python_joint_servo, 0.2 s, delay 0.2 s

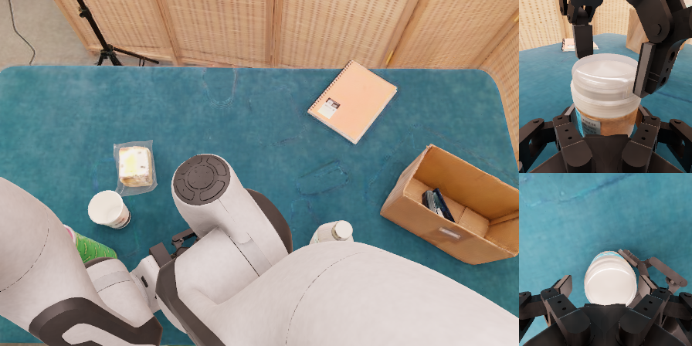R joints 12 11 24 -141 -10 151 101, 382 43 98, 0 0 -100, -98 19 -1, 85. L joints 2 26 -8 -160 -138 109 141, 376 51 39, 60 -72 -35, -76 -65 2, 67. Camera 232 -39 823, 38 4 -93, 10 -100 0
right.servo_j([0.214, 0.194, 0.421, -2.462, -0.176, 2.633, 1.764])
right.gripper.move(0.085)
left.servo_j([0.031, 0.451, -0.147, -2.800, -2.415, 1.894, 2.466])
left.gripper.move(0.067)

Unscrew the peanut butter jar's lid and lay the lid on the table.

right.servo_j([0.232, 0.233, 0.407, -2.449, -0.200, 2.652, 1.805])
right.gripper.move(0.045)
left.servo_j([0.028, 0.526, -0.133, -2.757, -2.412, 1.865, 2.507])
left.gripper.move(0.027)
